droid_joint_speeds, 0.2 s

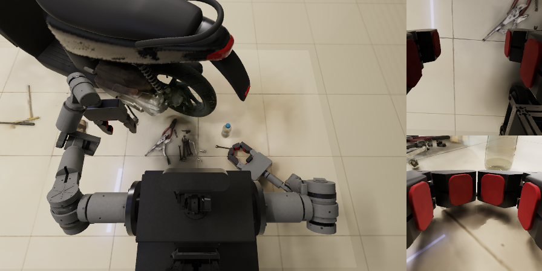R joints 109 -64 -18 23 -123 -66 12, 418 -218 23, 68 66 -32, 70 -72 -1, 1. L joints -142 -70 122 -106 -56 133 -56, 416 417 341, -1 -1 -100, 2 -100 1, 106. Camera -28 -15 1425, 36 -1 -93, 0 -100 1

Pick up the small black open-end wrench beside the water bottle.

[0.03, 0.15, -0.01, 0.14, -0.04, -0.03, 0.03, 0.65, 0.00, 0.00, 0.00, 0.00, 0.00, 0.00, 0.00, 0.00]
